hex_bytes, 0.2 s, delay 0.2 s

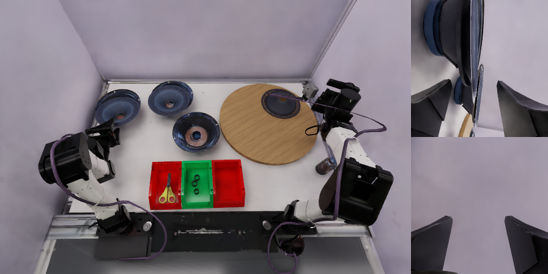R 519 584 540, 37 24 90, 12 -97 21, 70. L -400 752 504, -20 16 97, -2 -99 16, 58. Camera 856, 0 86 51, 100 0 0

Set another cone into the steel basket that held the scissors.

80080080080080080030E800800800800800800F1F
